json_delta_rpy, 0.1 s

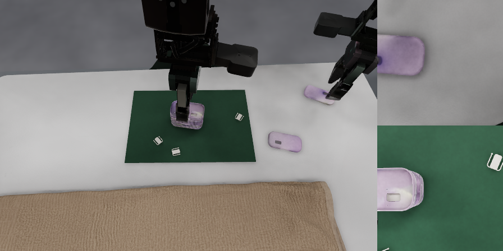R 408 -19 72, 1 0 -100, 98 -21 1, 59. L 338 396 32, 1 0 -100, -90 43 -1, 60. Camera 715 -23 559, -47 1 -88, 4 100 -1

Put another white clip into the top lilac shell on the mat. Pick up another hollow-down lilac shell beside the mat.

{"right": {"position": {"x": -0.2, "y": -0.2, "z": 2.7}, "grip": 0.63}, "left": {"grip": 0.64}}
